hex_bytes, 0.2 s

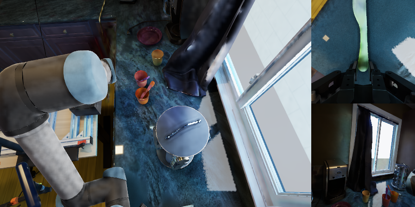R -81 870 -114, 14 98 -11, 64 0 77, 20. Camera 892, 0 89 45, 100 1 0

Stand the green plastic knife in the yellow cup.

7FC8217548097F0805FFF
